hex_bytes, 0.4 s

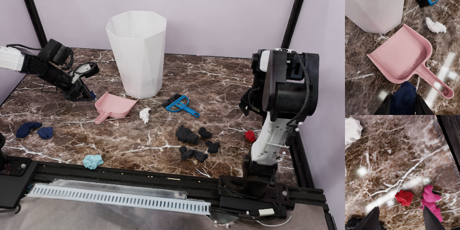R 283 686 708, 8 99 9, 77 0 -64, 61. L -307 668 804, 54 80 27, 44 0 -90, 30. Camera 767, 0 69 72, 100 0 0

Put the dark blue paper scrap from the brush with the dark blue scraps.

8CC6E18367C18108E55A66006A86788AC7FD71EC46
